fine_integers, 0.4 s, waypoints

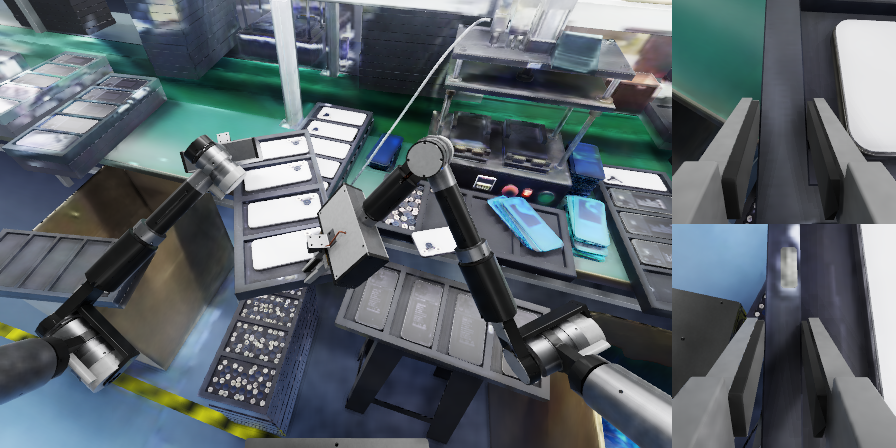R 460 49 145, -12 59 -80, 98 21 1, 15. L 800 256 138, 75 10 -66, 21 -97 8, 19. Base. Head 0 50. Camera 147 -2 653, 65 0 -76, 0 -100 0
45963,4864,14469,-16215,-20217,-5482,1467,80045,25605,13837,-28274,-3547,-12945,1897,0,0,0,-1,8727

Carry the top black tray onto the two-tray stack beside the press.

52230,13513,11328,-20840,-16888,-7123,0,91908,18123,11101,-30078,2693,-13736,0,5,-2,0,-1,8707
